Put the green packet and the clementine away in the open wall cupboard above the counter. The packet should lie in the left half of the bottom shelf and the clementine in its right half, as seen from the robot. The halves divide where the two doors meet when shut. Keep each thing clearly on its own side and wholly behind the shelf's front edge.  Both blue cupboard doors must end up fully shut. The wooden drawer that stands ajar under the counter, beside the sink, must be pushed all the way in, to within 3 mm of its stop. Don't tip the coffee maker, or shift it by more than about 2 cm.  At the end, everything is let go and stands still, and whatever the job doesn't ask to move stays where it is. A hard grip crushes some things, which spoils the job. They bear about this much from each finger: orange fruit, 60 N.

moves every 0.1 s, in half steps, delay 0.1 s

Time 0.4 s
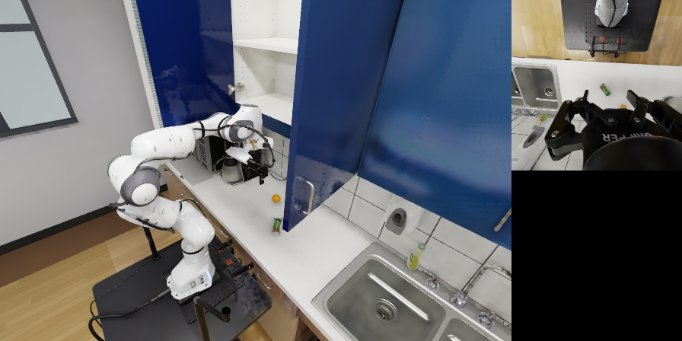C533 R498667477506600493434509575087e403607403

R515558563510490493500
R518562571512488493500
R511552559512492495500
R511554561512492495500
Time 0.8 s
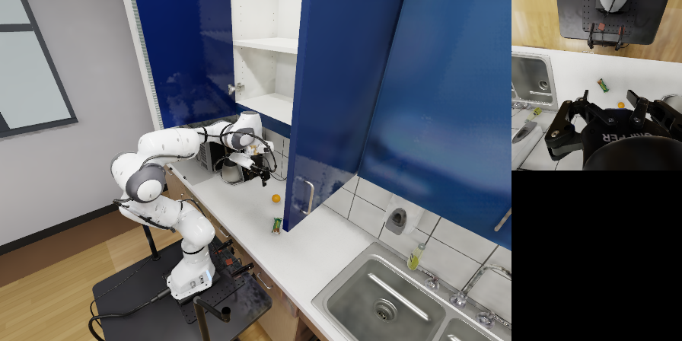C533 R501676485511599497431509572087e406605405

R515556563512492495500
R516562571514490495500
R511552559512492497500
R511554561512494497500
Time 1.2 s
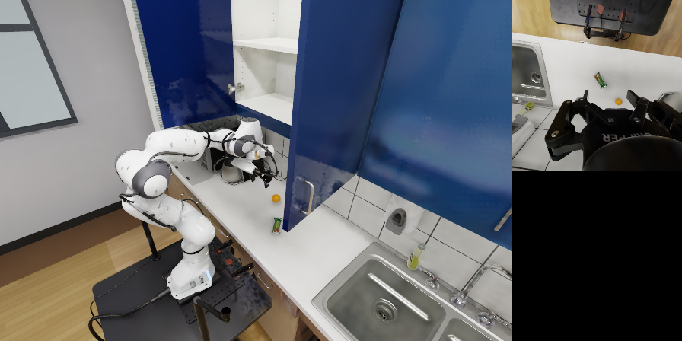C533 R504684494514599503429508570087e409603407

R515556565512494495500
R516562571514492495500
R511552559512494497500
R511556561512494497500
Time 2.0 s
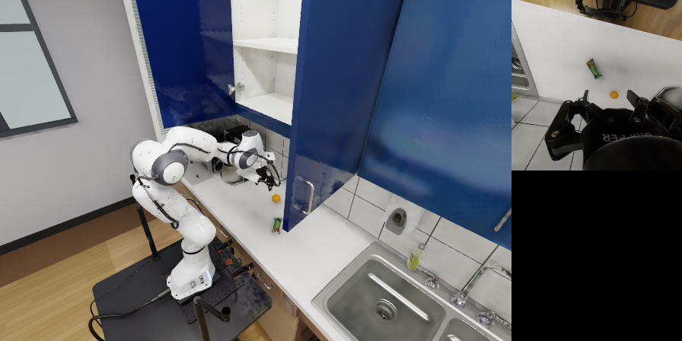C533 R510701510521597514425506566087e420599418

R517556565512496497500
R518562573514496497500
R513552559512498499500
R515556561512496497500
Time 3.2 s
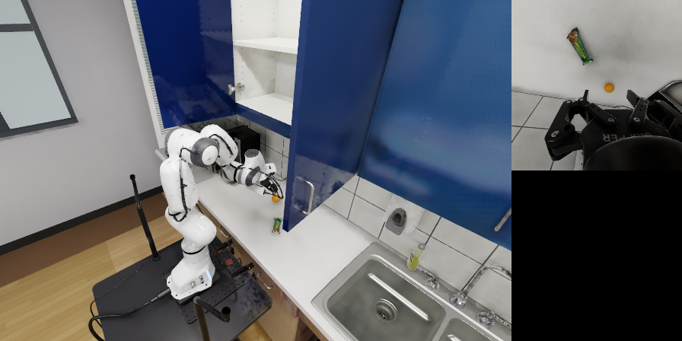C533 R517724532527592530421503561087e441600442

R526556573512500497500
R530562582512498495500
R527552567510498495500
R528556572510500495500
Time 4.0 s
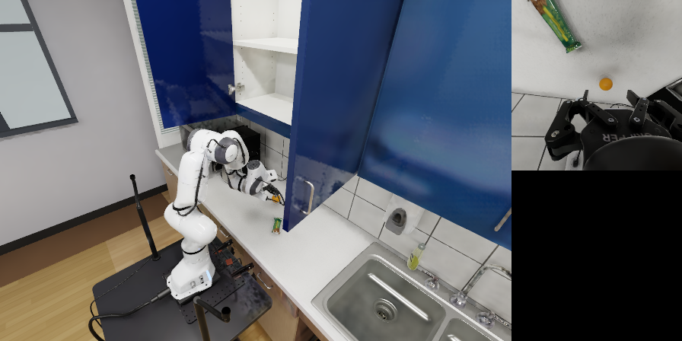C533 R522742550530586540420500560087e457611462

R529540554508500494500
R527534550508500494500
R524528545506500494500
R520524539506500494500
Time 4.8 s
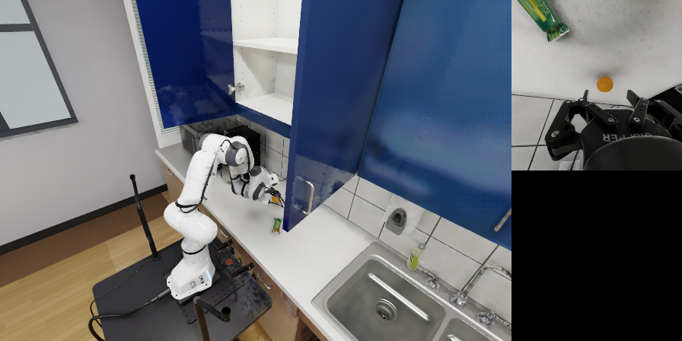C533 R526751558532584544419500559087e463620473

R515512525504500496500
R513508521
R511504519
R511502515
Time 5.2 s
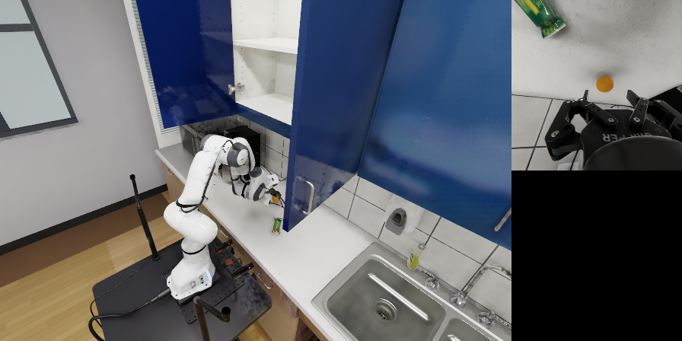C533 R526753560533583545419500559087e464621474

R509498513
R509496511
R510496509
R508498508
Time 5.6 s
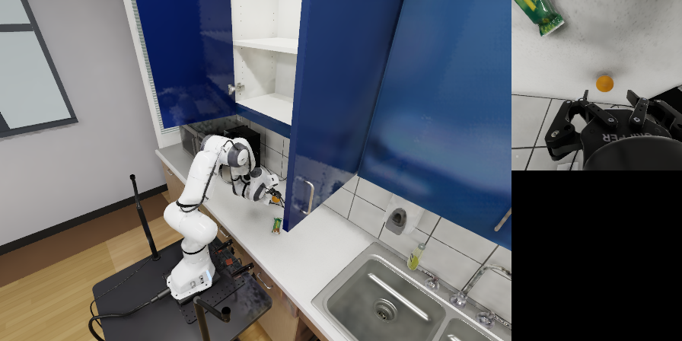C533 R527753561533583546419500559087e464622475

R504500506
hold
hold
hold
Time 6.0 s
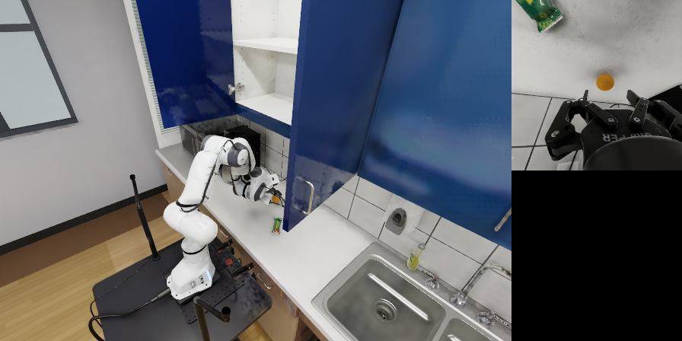C533 R527753562534582546419500559087e464623476

hold
hold
R509524513
R519548527
R519550529
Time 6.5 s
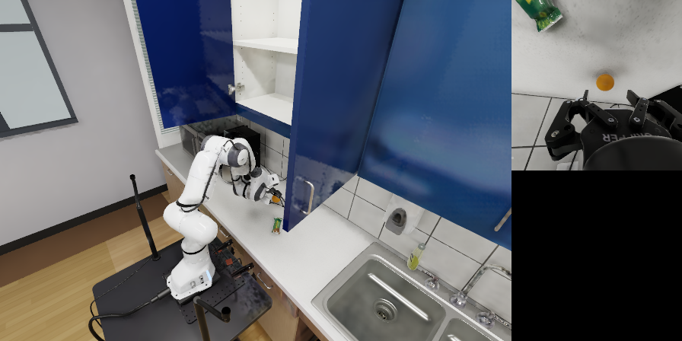C533 R528754562534582546419500559087e465624476

R522560535
R524560539
R524556539
R518542531
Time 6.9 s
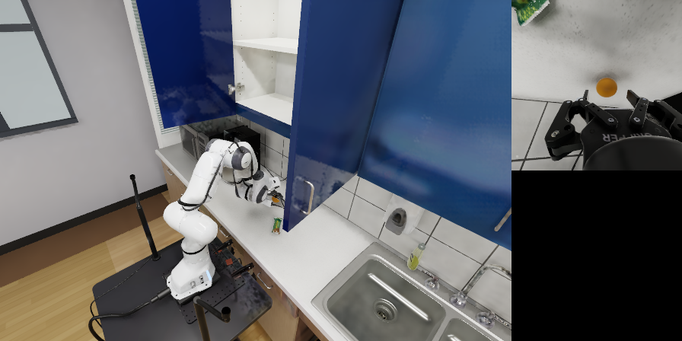C533 R531763567533583545419500559087e468631481

R517536529
R515530525
R513526523
R511524521
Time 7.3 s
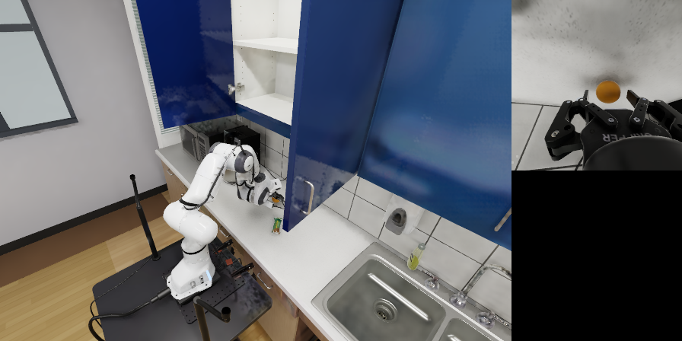C533 R533767570534582546419501558087e470636485

R509522517
R509520517
R509518515
R507518514
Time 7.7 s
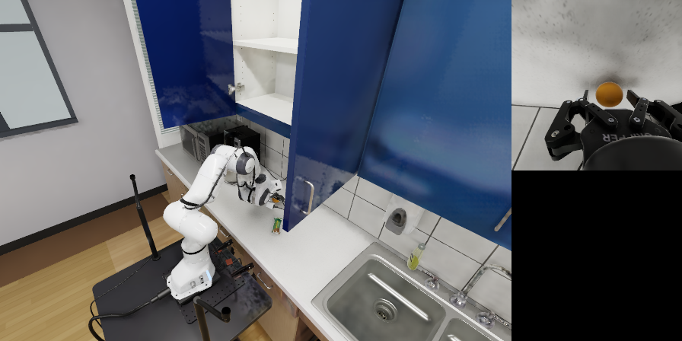C533 R534770572534582546419501558087e471640486

R505514512
R504510508
R502506506
R502502504
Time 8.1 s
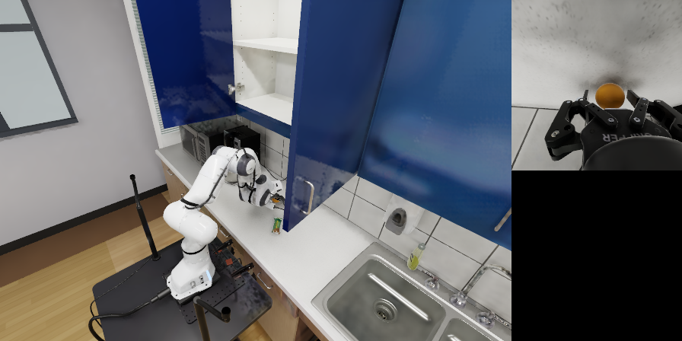C533 R535772573534582546419501558087e472642487

hold
hold
hold
hold
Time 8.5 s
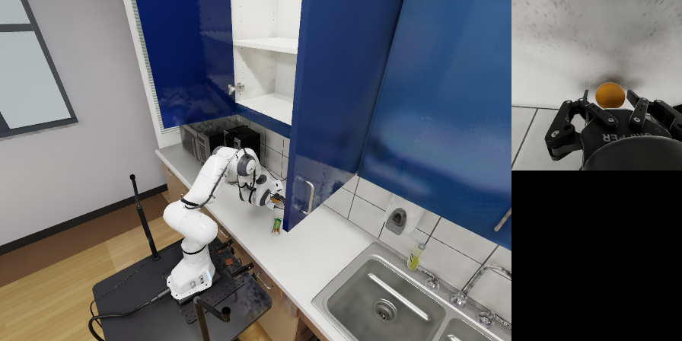C533 R535772573534582546419500558087e472642487

hold
R498502500500502502460
R498502500500502502460
R498502500500502502460
R498502500500502500460
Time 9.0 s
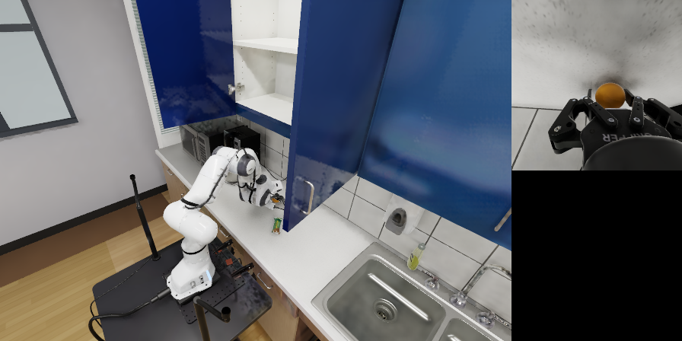C533 R535772573534582546419500559063e472642487

R500500500500500500460
R500500498500500500460
R500500498500500500460
R500500498500500500460
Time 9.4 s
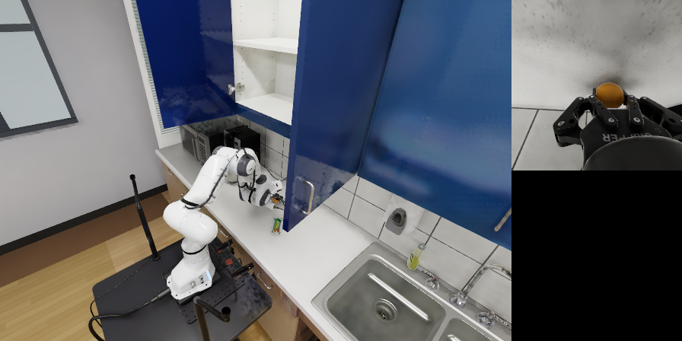C533 R535772573534582546420500559055e472642487

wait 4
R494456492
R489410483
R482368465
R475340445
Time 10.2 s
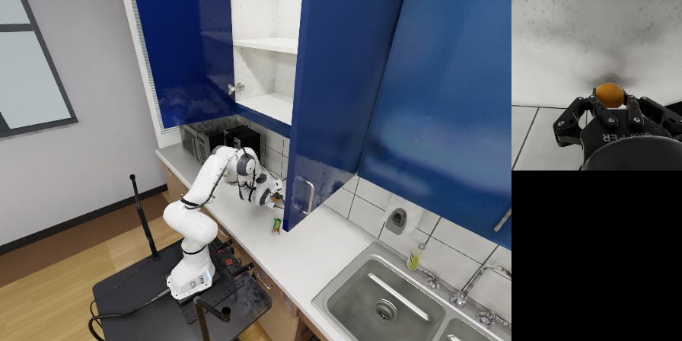C533 R536766574535581547420500560055e470638485

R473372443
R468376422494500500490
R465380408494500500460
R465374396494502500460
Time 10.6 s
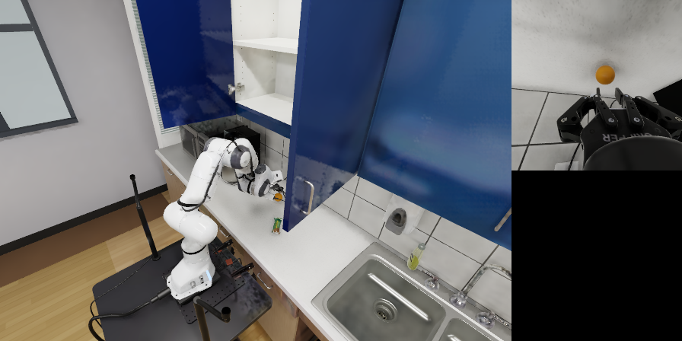C533 R534748569535581547420499561032e465624476

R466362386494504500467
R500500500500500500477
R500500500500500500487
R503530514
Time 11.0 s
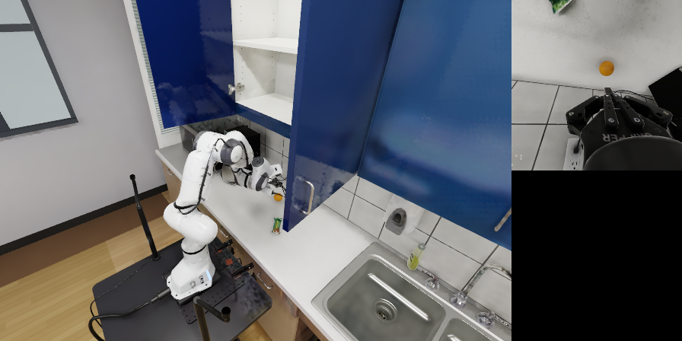C533 R532735563536581546422500562001e459615468

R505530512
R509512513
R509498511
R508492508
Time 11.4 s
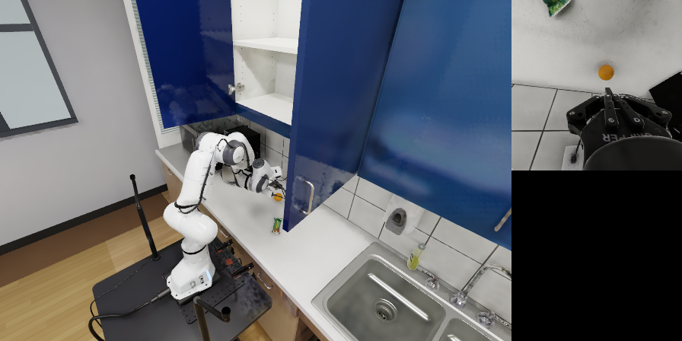C533 R532740563535582545421500562000e461617470

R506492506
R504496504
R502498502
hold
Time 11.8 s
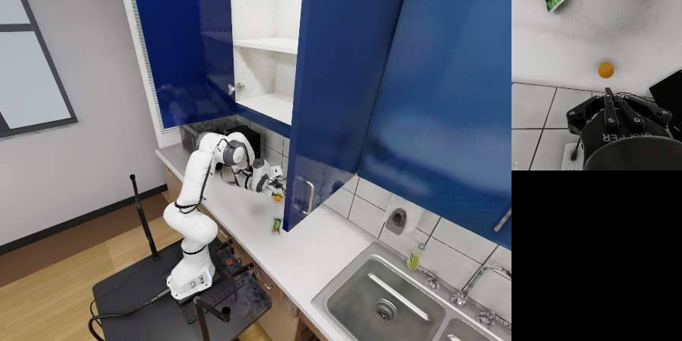C533 R533739564536581546421500562000e461617470

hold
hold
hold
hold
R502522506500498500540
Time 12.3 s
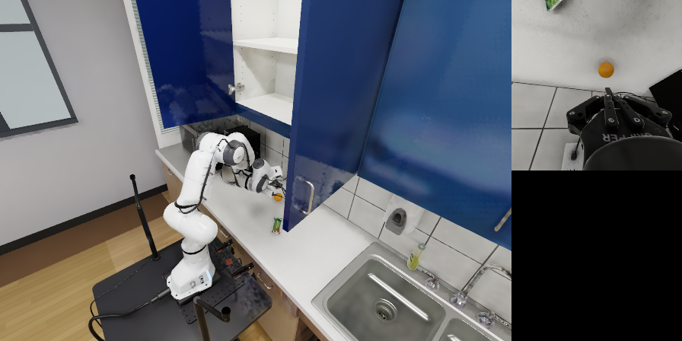C533 R533739564536581546421500562000e461618471

R501544510498498500540
R503564516498496500540
R503574520498496500540
R505578526498496500540
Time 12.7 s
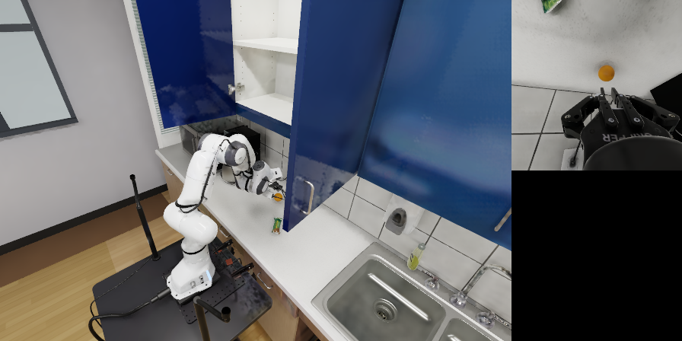C533 R533745565535581546421500561027e463620473

R505576528498494500540
R510574533498494500540
R514574537500494498537
R520570539500496498527
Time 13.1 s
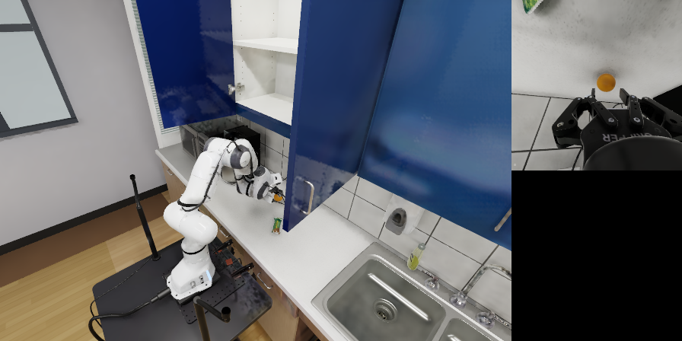C533 R533757568534582545420500560069e467629480

R524562539500496498518
R522554537500496498508
R519534529
R515526525
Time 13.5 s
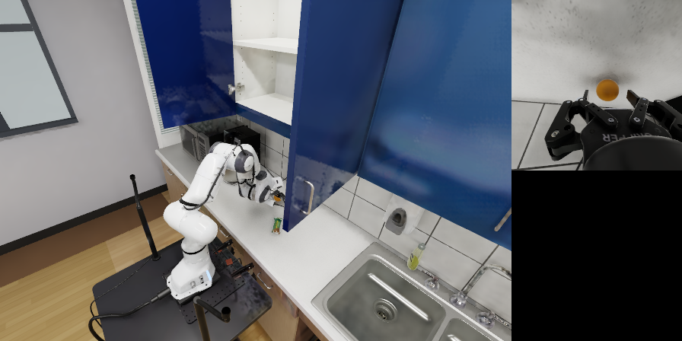C533 R535765571534582545420500560087e470636484

R513522521
R511520519
R511520517
R509518517
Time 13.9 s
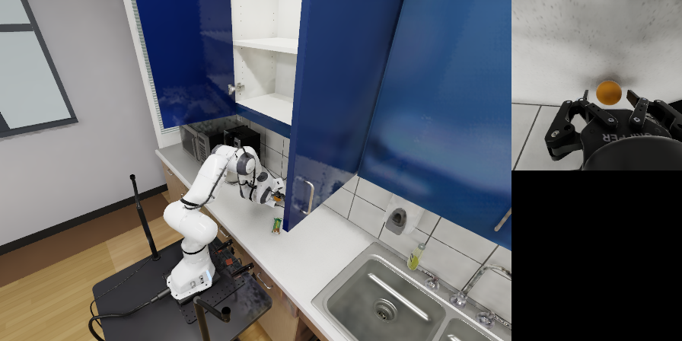C533 R537768574534582546420500560087e472640486

R509518517
R509518515
R507514512
R505510510
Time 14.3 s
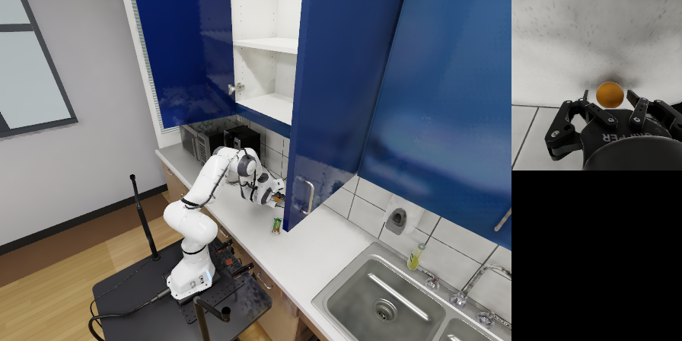C533 R538771576534582546420500560087e473643487

R504506506
R502502504
hold
hold
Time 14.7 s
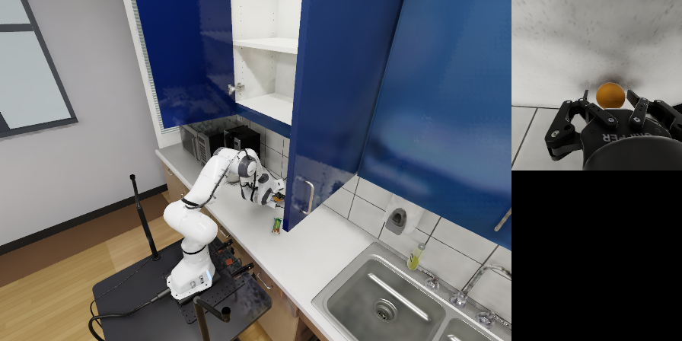C533 R539772576534582546420500560087e473644488

hold
hold
hold
hold
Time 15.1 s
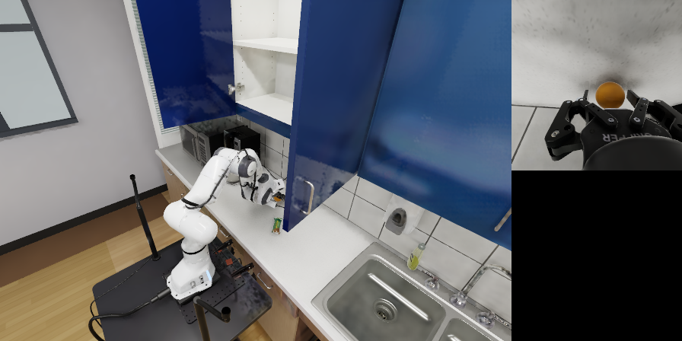C533 R539772577534582547419500559087e473644488

hold
hold
hold
hold
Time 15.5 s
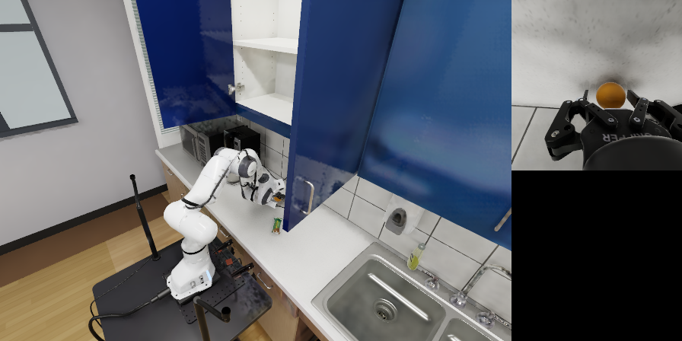C533 R539772576534582546419500559087e473644487

R498500500500500500460
R500500500500500500460
R500500500500500500460
R500500500500500500460
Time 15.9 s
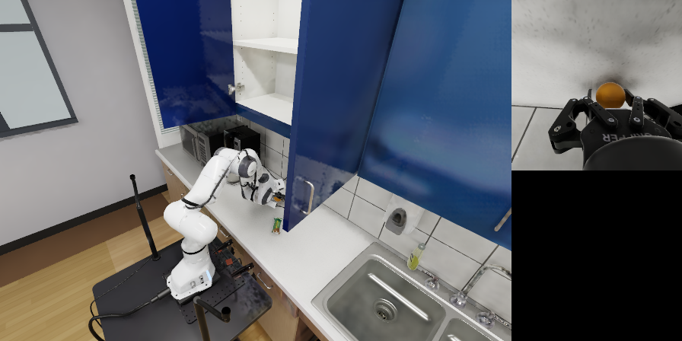C533 R539772577534582546419500559063e473644487

R500500500500502500460
R500500498500502500460
R500500498500502500460
R500500498500502500460
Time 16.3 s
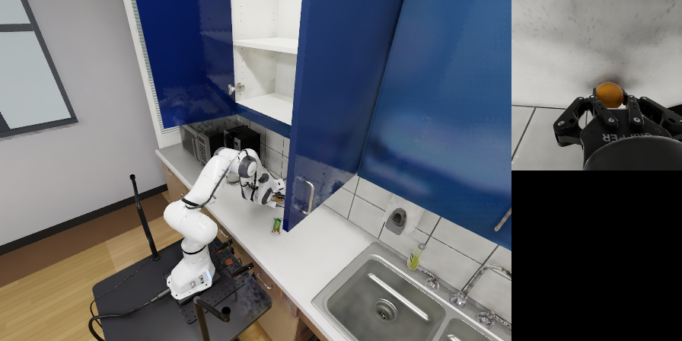C533 R539772577534582546419500559054e473644487

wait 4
R498484496
R496468494
R493438488
R487410483
R478376463
R469354444
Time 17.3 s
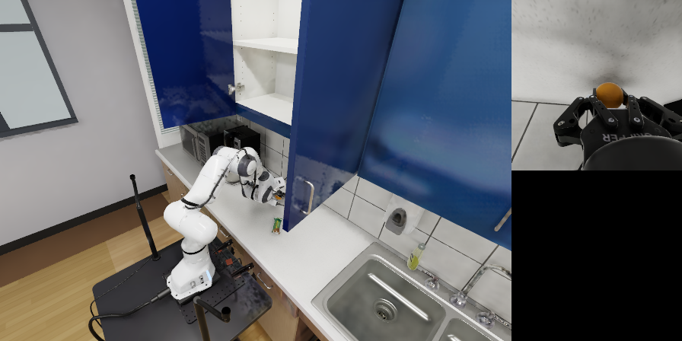C533 R540764577535581547419500559054e471638485

R462344420496502502490
R464382424
R461386412496502502490
R461386404496504502490
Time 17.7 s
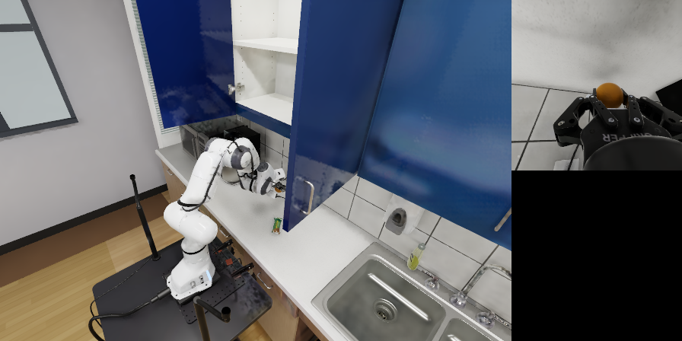C533 R538746571536581546420501560054e465624476

R459374396
R458360388496506500490
R463392410
R459390410
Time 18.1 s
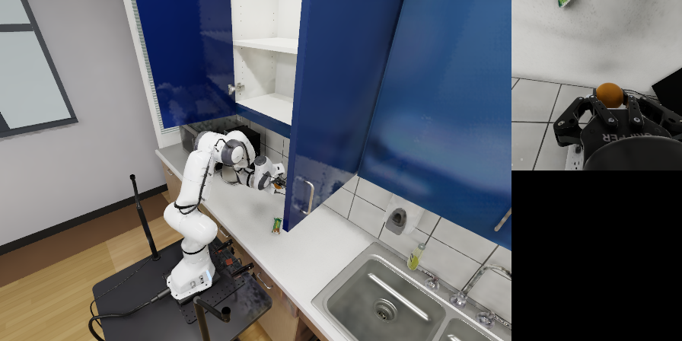C533 R536732561537581544422502563054e459614466

R453388409498502502490
R453376403498504502490
R457362394500506500490
R464392414
